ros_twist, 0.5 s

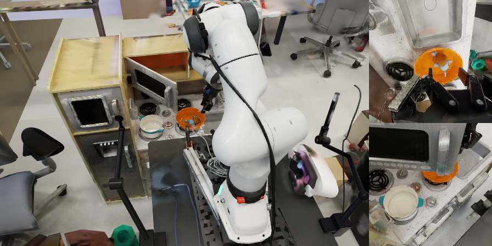R 569 36 201, 1 32 -95, -99 12 3, 58. Camera -404 236 1169, 67 -7 -74, -10 -99 0

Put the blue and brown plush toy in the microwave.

twist: {linear: {x: -0.001, y: 0.000, z: 0.000}, angular: {x: -0.01, y: -0.01, z: 0.00}}
gripper: {position: 0.058}
